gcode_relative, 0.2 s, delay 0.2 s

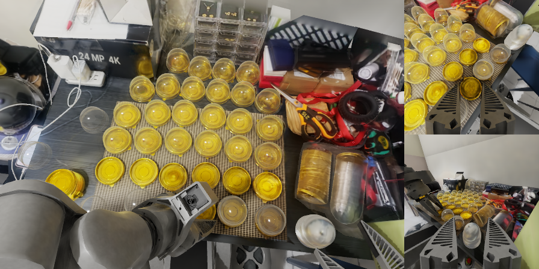R 360 -283 111, 82 42 -38, 46 -89 -1, 91. L 426 -26 24, 23 -35 -91, -83 -56 1, 64. Camera 365 -18 611, 38 -2 -93, 0 -100 2

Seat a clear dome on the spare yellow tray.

T1 G91 G1 X0.0 Y0.0 Z0.0 A0.0 B0.0 C0.0 S91.7
T2 G91 G1 X0.5 Y0.3 Z21.0 A0.0 B-0.2 C0.0 S70.3
